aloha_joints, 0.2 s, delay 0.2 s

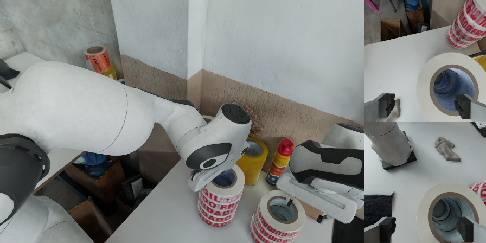R joints 10 -21 -6 -160 6 123 -113, 306 -266 219, -27 10 -96, 37 93 0, 77. L joints -24 -13 -20 -146 5 133 -58, 322 14 264, 9 11 -99, 82 -57 1, 75. Camera -126 -6 873, 73 19 -66, 26 -97 0
[-0.423, -0.220, -0.358, -2.544, 0.088, 2.317, -1.009, 0.96, 0.171, -0.375, -0.109, -2.792, 0.103, 2.150, -1.967, 0.99]

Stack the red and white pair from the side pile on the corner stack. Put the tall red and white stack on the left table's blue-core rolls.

[-0.407, -0.169, -0.366, -2.562, 0.116, 2.380, -1.026, 1.00, 0.176, -0.310, -0.115, -2.809, 0.115, 2.231, -1.986, 1.00]
